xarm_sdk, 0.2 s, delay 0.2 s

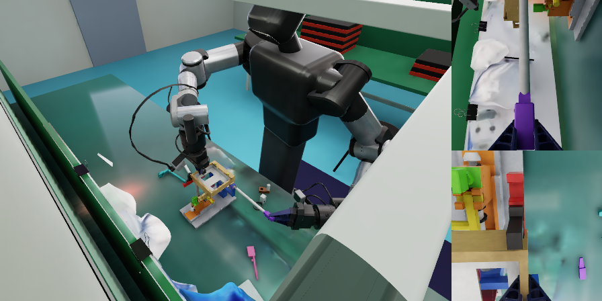R 383 -30 154, 0 0 -100, 20 -98 0, 6. L 249 272 127, 82 -57 0, 0 0 -100, 16. Camera 644 618 871, -39 -65 -65, -86 51 0
right.set_servo_cartesian([382.7, -30.1, 153.8, -179.9, -0.2, 11.6])
right.set_gripper_position(46)
left.set_servo_cartesian([249.3, 272.3, 127.0, -89.9, -0.2, -124.4])
left.set_gripper_position(130)

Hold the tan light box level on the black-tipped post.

right.set_servo_cartesian([382.6, -30.1, 153.7, -179.9, -0.2, 11.7])
right.set_gripper_position(0)
left.set_servo_cartesian([249.3, 262.9, 125.9, -90.0, -0.3, -124.5])
left.set_gripper_position(0)
